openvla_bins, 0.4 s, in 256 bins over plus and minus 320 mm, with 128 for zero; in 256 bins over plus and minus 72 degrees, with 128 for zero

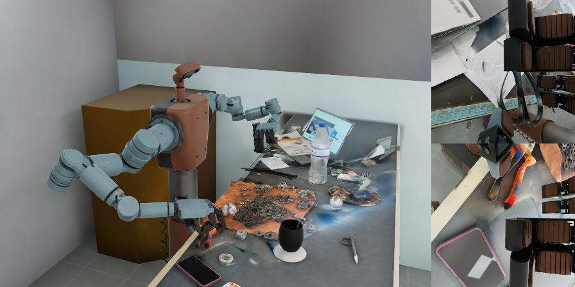R -39 299 1476, 3 94 34, -98 -4 21, 68, tips -73 -65 114, -90 -144 119, -67 -157 116, -14 -82 61, 5 -92 52. L 237 27 2211, 7 95 30, -1 30 -95, 54, tips -69 74 107, -84 143 115, -58 150 113, -12 82 61, 8 92 54. Base. Head -6 49. Camera 850, 0 -94 -34

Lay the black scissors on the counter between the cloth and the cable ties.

128 128 128 128 128 128 124 128 128 128 128 128 128 128 128 128 128 128 128 128 128 128 130 133 108 123 123 132 78 128 128 128 128 128 128 128 128 128 128 128 128 128 128 128 128 128 128 128 128
